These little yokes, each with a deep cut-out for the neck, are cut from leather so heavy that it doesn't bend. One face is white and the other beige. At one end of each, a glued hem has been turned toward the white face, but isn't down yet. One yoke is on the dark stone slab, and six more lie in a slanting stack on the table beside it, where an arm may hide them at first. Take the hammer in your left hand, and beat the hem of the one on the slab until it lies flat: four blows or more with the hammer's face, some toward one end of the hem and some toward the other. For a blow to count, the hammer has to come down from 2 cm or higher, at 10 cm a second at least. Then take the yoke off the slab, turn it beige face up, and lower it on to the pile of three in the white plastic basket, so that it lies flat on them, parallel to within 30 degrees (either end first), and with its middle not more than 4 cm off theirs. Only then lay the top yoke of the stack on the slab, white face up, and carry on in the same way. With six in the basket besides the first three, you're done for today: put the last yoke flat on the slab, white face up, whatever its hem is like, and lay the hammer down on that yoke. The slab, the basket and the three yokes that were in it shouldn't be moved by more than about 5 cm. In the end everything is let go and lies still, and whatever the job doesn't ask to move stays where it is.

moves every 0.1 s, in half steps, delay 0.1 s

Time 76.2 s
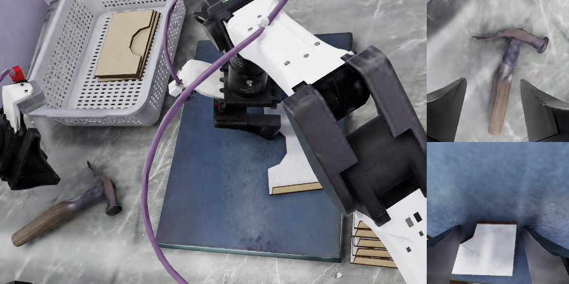C557 R472666353470595497499503600071 L384650335550584521560483422062

R497506506 L521568459498528483500
R497506506 L520566473499522485500
R496506505 L518558483501516486500
R496506505 L520550487502512487500
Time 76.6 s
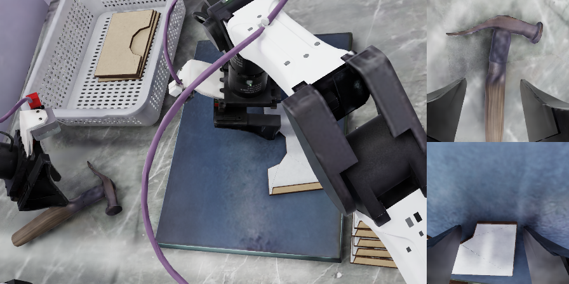C557 R472666353470595497499503600071 L384660330554583512551479416062

R496506505 L519542485500508488500
R497506506 L517532486500506488500
R498506505 L519528485500504488500
R497506506 L520526482499502489500
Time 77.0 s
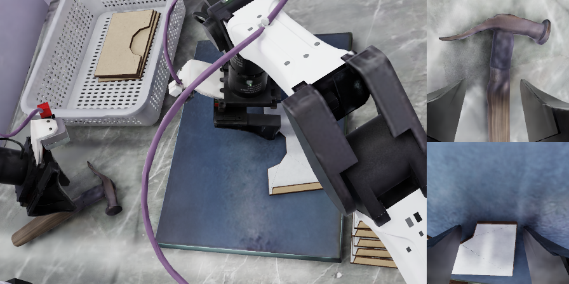C557 R472666353470595497499503600071 L385665331555583511548480414062

R496506505 L521526480499502489500
R496506505 L521526480497500490500
R497506506 L521526480497500490500
R498506505 L521522480496500489500
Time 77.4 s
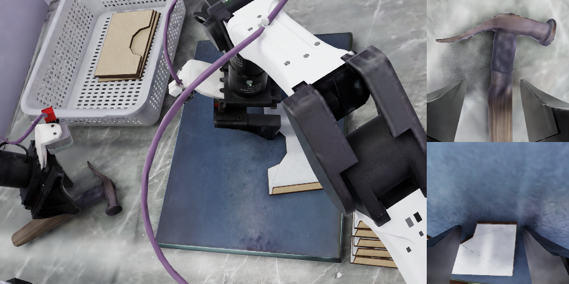C557 R472666353470595497499503600071 L385668330555583512548481414062

R497506506 L519516481496500489500
R496506505 L519512481496500489500
R496506505 L521508480496500489500
R497506506 L520508478494500489500
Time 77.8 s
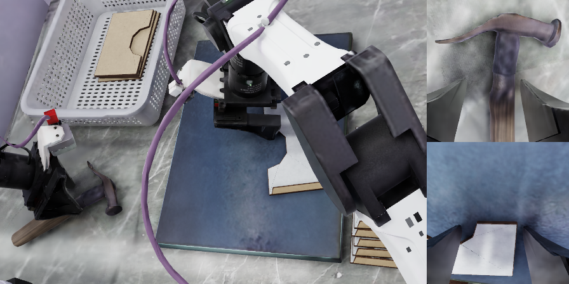C557 R472666353470595497499503600071 L385669331555583513548482414062

R497506506 L522508477494500489500
R497506506 L518506479494500489500
R496506505 L512502489498500492500
R496506505 L508500493
